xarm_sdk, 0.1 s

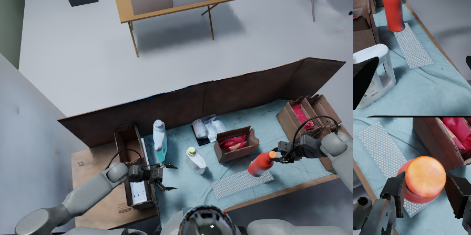R 349 -405 297, 17 45 -88, 95 -33 1, 42. L 275 66 245, -7 -94 -34, -100 7 0, 97. Camera 57 55 1307, 47 0 -88, -5 -100 -2
right.set_servo_cartesian([348.8, -405.3, 297.2, 179.3, -28.9, 71.3])
right.set_gripper_position(362)
left.set_servo_cartesian([274.8, 65.6, 244.5, 179.8, -70.3, -93.9])
left.set_gripper_position(841)

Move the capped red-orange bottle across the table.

right.set_servo_cartesian([328.9, -370.5, 296.0, 179.5, -29.3, 79.6])
right.set_gripper_position(0)
left.set_servo_cartesian([274.7, 65.5, 244.6, 179.7, -70.3, -93.9])
left.set_gripper_position(848)
